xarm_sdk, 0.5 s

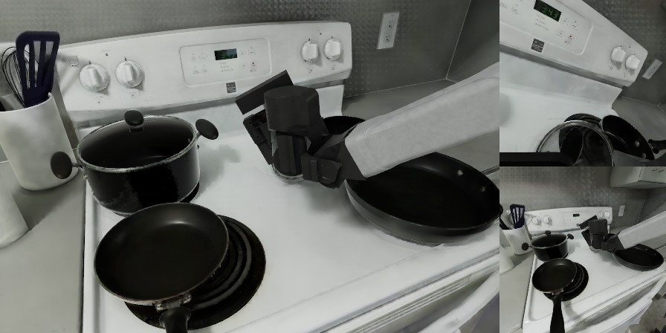R 575 199 124, 91 -41 -10, -32 -82 47, 74. Camera 76 494 416, 78 -31 -54, -38 -92 -2
arm.set_servo_cartesian([575.5, 199.0, 124.0, 101.5, -61.4, 55.7])
arm.set_gripper_position(850)

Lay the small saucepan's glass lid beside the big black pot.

arm.set_servo_cartesian([570.0, 196.7, 88.7, 104.1, -57.3, 53.5])
